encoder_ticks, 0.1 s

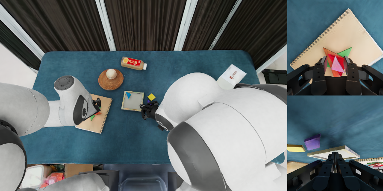R joints 36 21 -10 -149 148 134 -34, 415 8 28, 50 63 -59, -78 62 0, 1. L joints 22 2 -18 -161 1 163 103, 371 276 58, 0 -1 -100, -58 81 -1, 35. Camera 111 -9 867, 41 2 -91, 2 -100 -1
2463,2285,1930,355,3737,3573,1660,1,2301,2070,1848,214,2059,3905,3217,35

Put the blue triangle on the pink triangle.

2466,2333,1932,370,3746,3569,1649,0,2265,2034,1814,241,2041,3843,3229,34
